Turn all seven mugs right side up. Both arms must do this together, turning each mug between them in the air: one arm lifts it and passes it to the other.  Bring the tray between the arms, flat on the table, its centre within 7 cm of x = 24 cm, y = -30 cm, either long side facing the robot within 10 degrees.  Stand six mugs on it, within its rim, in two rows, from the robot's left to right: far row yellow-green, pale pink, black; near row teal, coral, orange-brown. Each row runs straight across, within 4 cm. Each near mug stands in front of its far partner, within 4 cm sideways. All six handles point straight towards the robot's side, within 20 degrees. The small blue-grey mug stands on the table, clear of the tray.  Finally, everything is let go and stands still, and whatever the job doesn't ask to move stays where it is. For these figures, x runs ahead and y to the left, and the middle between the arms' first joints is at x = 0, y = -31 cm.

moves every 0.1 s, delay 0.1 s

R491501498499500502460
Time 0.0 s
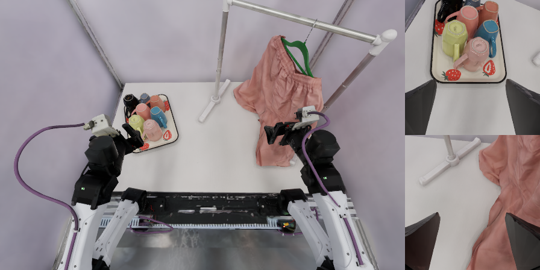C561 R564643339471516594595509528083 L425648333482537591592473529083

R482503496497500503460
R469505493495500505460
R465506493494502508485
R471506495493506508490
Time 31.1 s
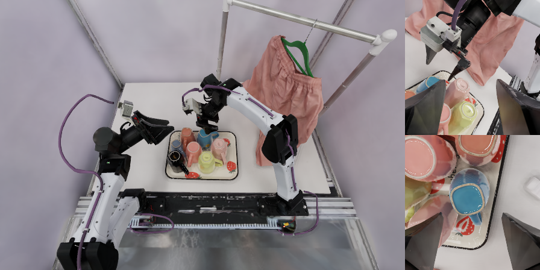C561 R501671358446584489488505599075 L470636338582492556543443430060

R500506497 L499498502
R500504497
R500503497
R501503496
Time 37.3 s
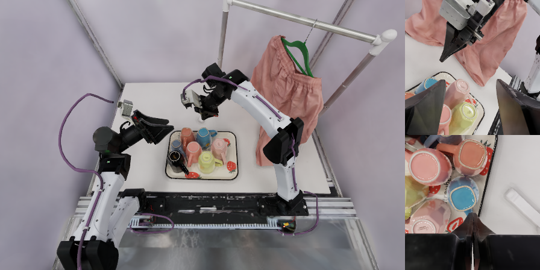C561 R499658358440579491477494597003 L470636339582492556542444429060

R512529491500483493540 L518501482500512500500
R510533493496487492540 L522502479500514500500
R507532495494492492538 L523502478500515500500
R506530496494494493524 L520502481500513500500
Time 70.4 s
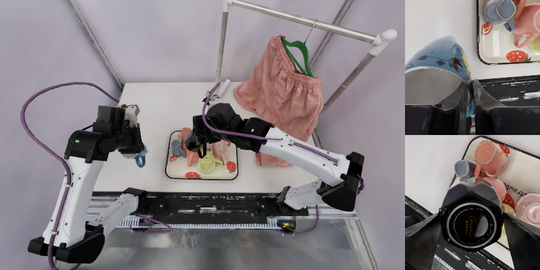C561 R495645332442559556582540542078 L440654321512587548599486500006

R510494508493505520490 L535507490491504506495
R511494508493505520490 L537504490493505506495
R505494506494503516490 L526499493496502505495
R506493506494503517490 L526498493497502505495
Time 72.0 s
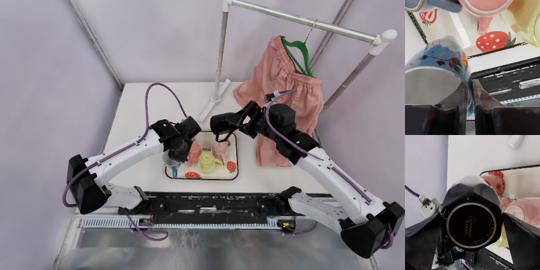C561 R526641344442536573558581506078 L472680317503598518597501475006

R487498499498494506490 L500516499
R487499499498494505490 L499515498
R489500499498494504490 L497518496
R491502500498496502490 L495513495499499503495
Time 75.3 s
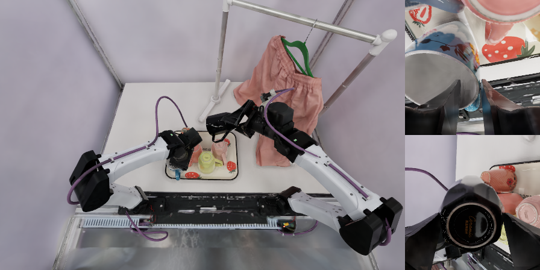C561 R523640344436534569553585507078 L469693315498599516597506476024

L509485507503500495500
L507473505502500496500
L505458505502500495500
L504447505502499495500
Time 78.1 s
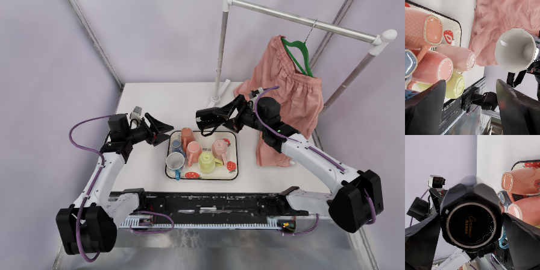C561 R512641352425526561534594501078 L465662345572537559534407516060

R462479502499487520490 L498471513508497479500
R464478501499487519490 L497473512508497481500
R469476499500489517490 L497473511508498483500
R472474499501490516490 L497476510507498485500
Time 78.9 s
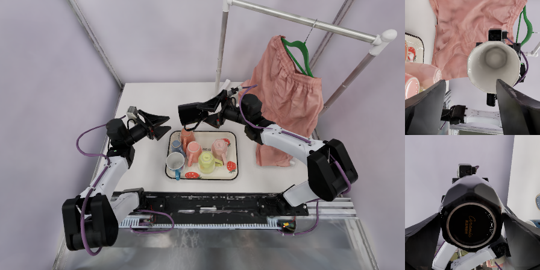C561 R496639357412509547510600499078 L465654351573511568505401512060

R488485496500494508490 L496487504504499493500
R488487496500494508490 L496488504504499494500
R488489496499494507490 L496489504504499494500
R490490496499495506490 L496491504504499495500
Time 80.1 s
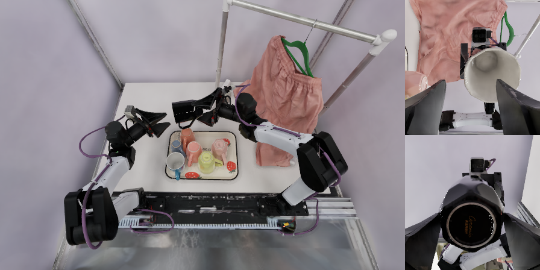C561 R491636357409501541500600498078 L464649353571501570494400507060

R501497499
R501498500
R501498500
R501498500
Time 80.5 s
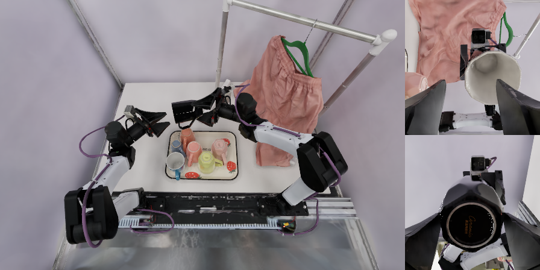C561 R491636357408501540500600497078 L464649354571500570494400507060

R501498500
R501498500
R501498500
R501498500
R501498500
R500498500
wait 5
L508504505497500500500
L515507509495500499500
L515507510495500499500
L517504510497499499500
L515497510
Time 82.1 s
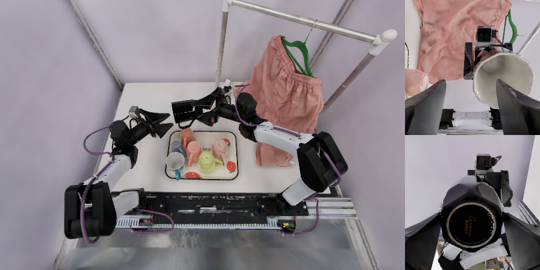C561 R491635357408501540500600498078 L467652354573503568494401511060

L516494510501497500500
L515492510502497500500
L511490511503497500500
L507489511503497500500
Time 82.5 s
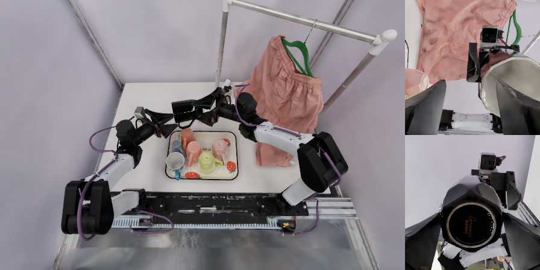C561 R491635357408500540500600498078 L472654355573505568494401514060

L507487511504497500500
L508485510504497499500
L511484510505498499500
L510484509505498499500
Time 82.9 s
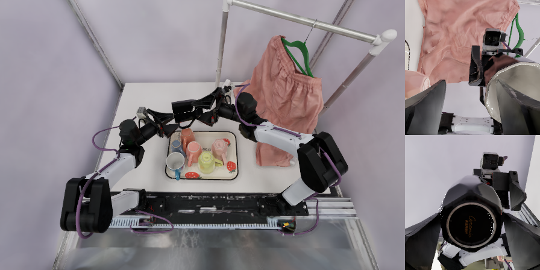C561 R491635357408500540500600498078 L474655356572507569495401515060

L506483509505498499500
L503482509506498499500
L502481508506498499500
L502482507506498499500
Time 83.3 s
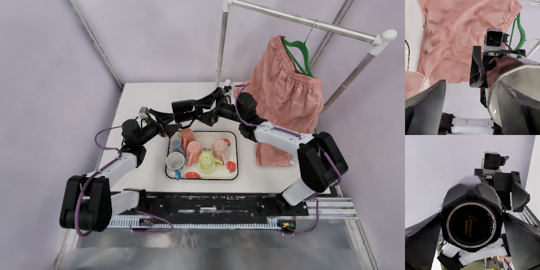C561 R491635357408500540500600498078 L475656356572507569495401516060

L503482507506499499460
L502484506505499499460
L502489504503499500460
L501500501500499500478
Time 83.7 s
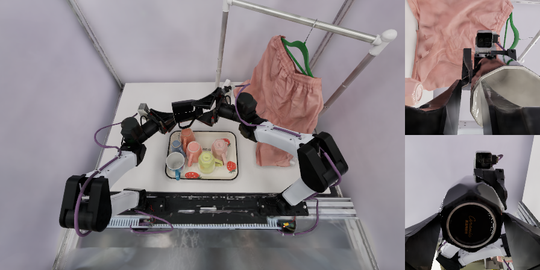C561 R491636357409501541500600498078 L476651358571503570494401510020

L501503500499500500483
R500498499 L500505499497500500490
R500498498 L500505499497500499491
R500498498 L500505499496501499491
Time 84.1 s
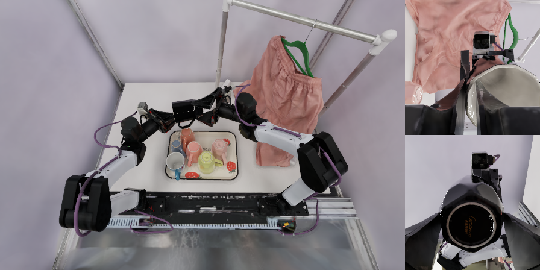C561 R491636357409502541500600496078 L476650359571502570495400508010

R500498498 L500505499496501499491
R500498498 L500505499496501499491
R500498498 L500505499497500499491
R500498498 L500505499497500499491
R500498498 L500504499497500499491
R500498498 L500504499497500499491
R500498498 L500504499497500499491
R500498498 L500504499497500499491
R500498499 L500504499497500499491
R500498499 L500504499497500499491
L500504499497500499491
R500498499 L500504499497500499491
R500498499 L500504499
R500498499 L500504500
R500498499 L500503500
R500497499 L500503500
R500497499 L500502500
R500497499 L500502500
R500497499 L500502500
R500497499 L500502500
R500497499
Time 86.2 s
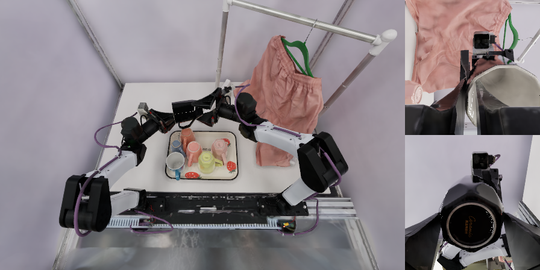C561 R491636357409502541501600496078 L476651358571502570494401509010

R500498499
R500497499
R500497499
R500497499
R500497499502499501514
R500497500502499501506
R500497500502499501505
R501502504498502500500 L501495499508501504495
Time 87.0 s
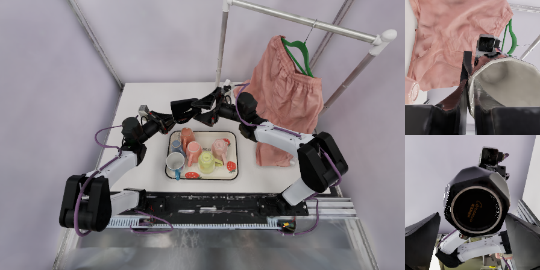C561 R491635355407499538500600501083 L476652359570506571489402519006

R501504507495504500500 L501493499512501507495
R501505507494504500500 L501493499512501507495
R501505507494504500500 L501494499512501507495
R510505509495504500500 L501494499512501507495
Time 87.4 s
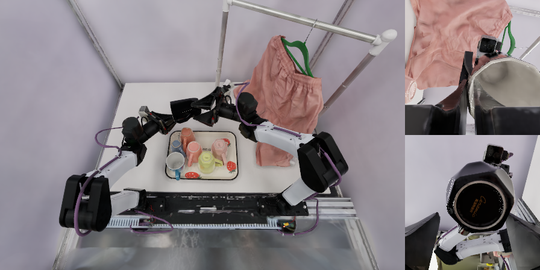C561 R491634355407498537499600502083 L475652359570506571487403520006

R518505511496504499500 L501495499511501507495
R531505513497503499500 L501496499508502505495
R544506516497503499500 L501497499506501504495
R547506518498504498500 L500498499503501502495
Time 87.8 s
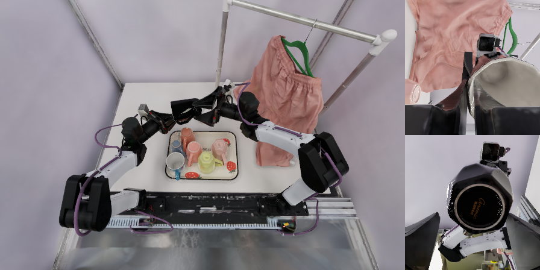C561 R494634355406498535498600499083 L476652359570504571492401513006

R536511513499504494500 L500498499
R519518504498501490500 L500498499
R507535494495496481500 L498494501499500501495
R503550493492493472500 L497489503500498503495
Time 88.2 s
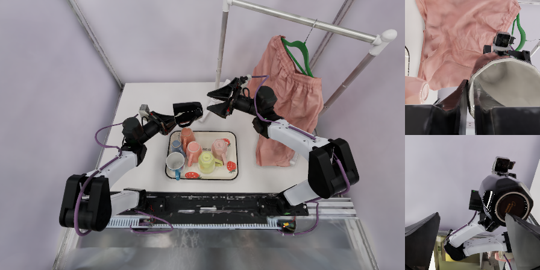C561 R506626359409492540495599509083 L476655358571507570497401513006

R504557493490493466500 L494487504499496511495
R506561490490493464500 L492480506500495517495
R510566486489493462500 L488473510501494522495
R512569483488493461500 L487476510500493524495
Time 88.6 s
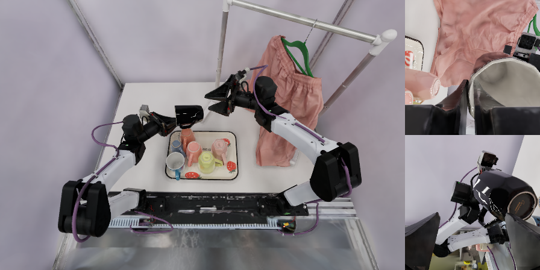C561 R505626358407508536514598516083 L475656357570519569509402518006

R513570481487493460500 L487487509496492526495
R515571481487493460500 L487496506494492527495
R515574480487493459500 L486497504494492528495
R514573482485495466500 L488494504496493520495
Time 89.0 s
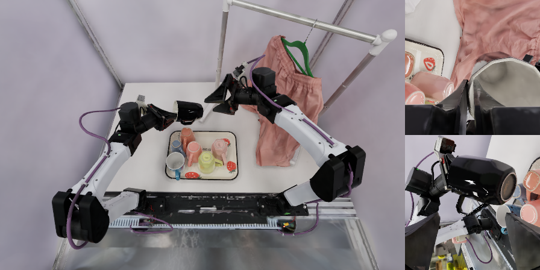C561 R506628356410528534537590523083 L472654359561538570532408521006

R514570484483496473500 L490493505498494512495
R516567482483496472500 L489493506498494513495
R516562481486495469500 L489489508498493518495
R516561480488494464500 L489481511499493522495
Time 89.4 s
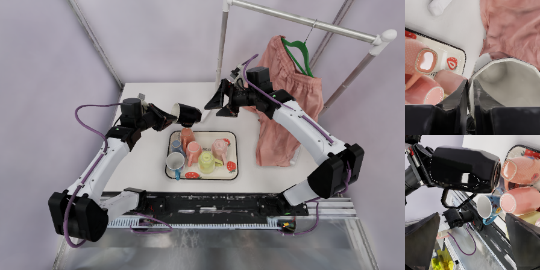C561 R506634355416544532552582523083 L469658358551553568548417529006

R518562476488493461500 L488478511500492524495
R522565474487493459500 L485482510500491526495
R526567474487493458500 L482487509498491527495
R529567472487493457500 L481489508497490528495
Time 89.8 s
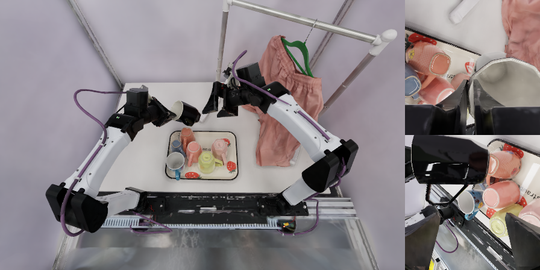C561 R505637353426560532568568529083 L468655359536566567566432532006

R531565471487493456500 L479488509498490528495
R532562471488493456500 L479486508498489528495
R534560471488493456500 L478485507499489528495
R536558470489493455500 L478484507499489528495
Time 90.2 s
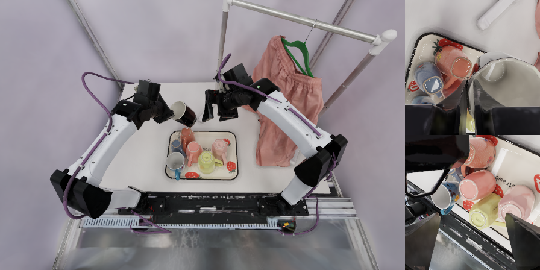C561 R505644350443576531581547534083 L465656360515577562581455537006

R537555471489493456500 L477485507499489529495
R538552471489493456500 L475485507499489529495
R538555473489495461500 L476485506500490525495
R538556476488496465500 L477485504502490521495
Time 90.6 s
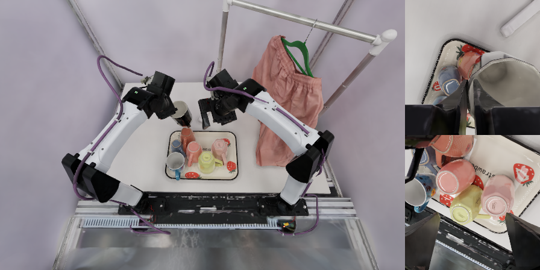C561 R505650347461587531589526539083 L462655362493581558588479541006

R538555477488497469500 L479484502503491516495
R537552478487497472500 L482484502505492512495
R534552478486497475500 L485484503506493508495
R531549479486497478500 L487484504506493505495
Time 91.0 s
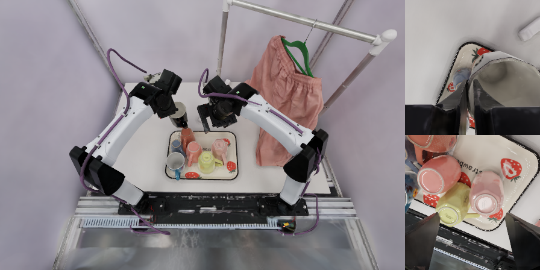C561 R506655346471590533591515539083 L459655362481581555590492544006

R529548479486497479500 L489484504506494504495
R528546479486497480500 L490484504506494504495
R527544480487497481500 L491486505506495503495
R527545479487497481500 L493490504505495502495
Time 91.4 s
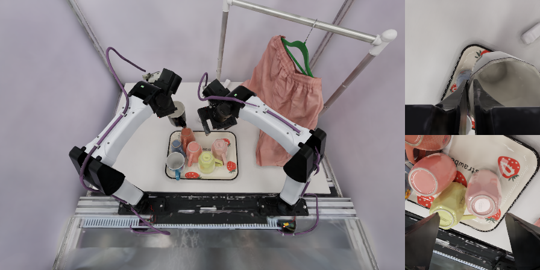C561 R507659346473591532591513539083 L457653362478580556589493545006

R527544479487497481500 L495495502503496501495
R527540478487497481500 L497497501502497501495
R527536478487496482500 L499498501
R528535478487497482500
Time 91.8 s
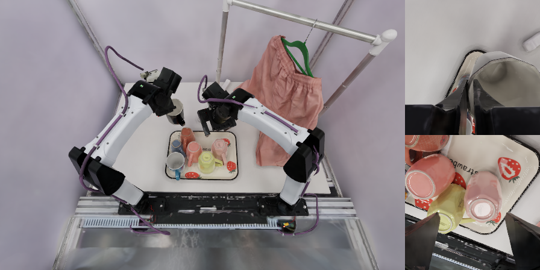C561 R507662346474591533591513539083 L456652363474578558588494548006

R529535477487497481500
R529534477487497481500
R529533477487497481500
R527531478487497482500
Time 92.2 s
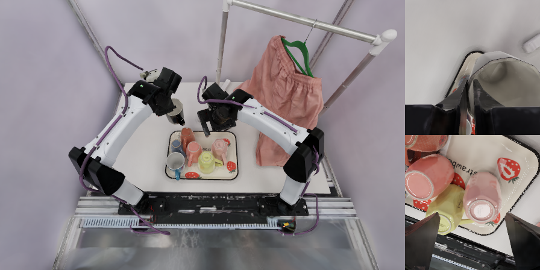C561 R507664346475591532591511540083 L456652363474577558587494548006

R525524480488498485500
R521514482490499489500
R517505485493499492500
R512500488495500495500
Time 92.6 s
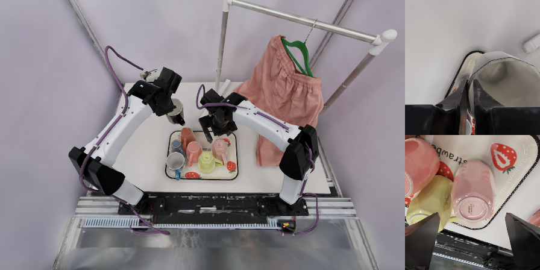C561 R511671343484596525591504541083 L456652363474577558587494548006

R509499492496500497500
R505498495
R502498498
R499498500
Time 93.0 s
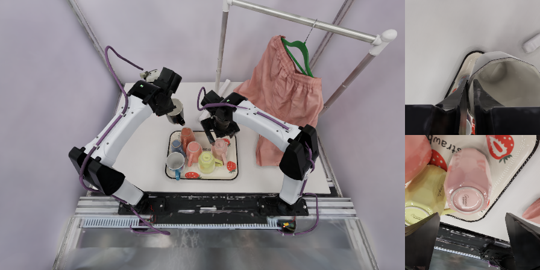C561 R514671341489597521591502542083 L456652363474577558587494548006

R498497501
R497497501
R497497501
R497497501
R497497501
R497498501
R497498501
R497498502
R498498502
R498498502
R497502500502501501500
R495506498503501501500
R496515498
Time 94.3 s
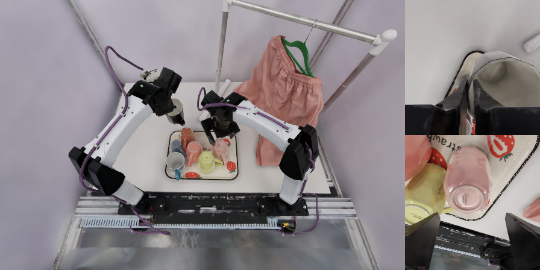C561 R513671341488597521591502542083 L456652363474577558587494548006

R499525497
R502531497
R502530499
R501521500
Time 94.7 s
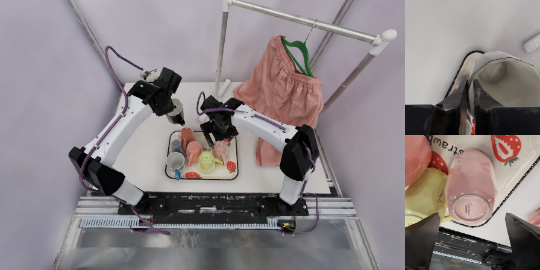C561 R513677340488597521591503542083 L456652363474577558587494548006

R500518501
R501517501
R502517499
R503515498
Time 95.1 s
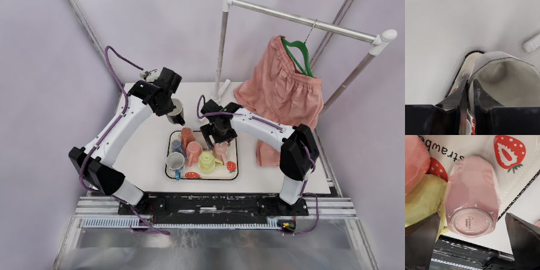C561 R512682341486597522591503542083 L456652363474577558587494548006

R503513498
R504511498
R505510497
R505508497
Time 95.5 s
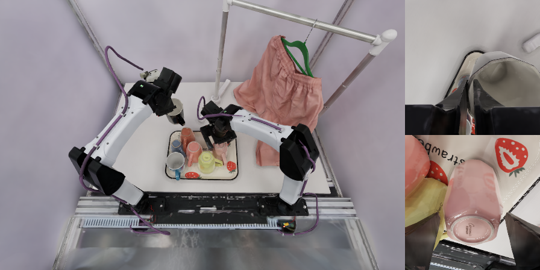C561 R512684341486596523591504542083 L456652363474577558587494548006

R506508496
R506508496499501497500
R506507496
R503503498
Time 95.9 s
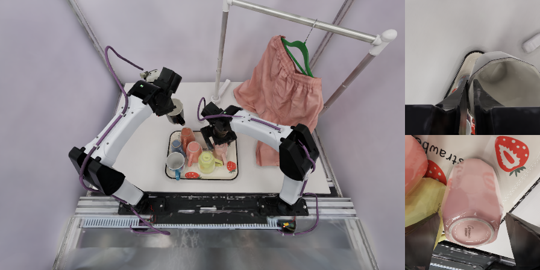C561 R512685340486597522591503541083 L456652363474577558587493548006

R502502499
R501500500500501499460
R501500500500500500460
R502500501500500500460
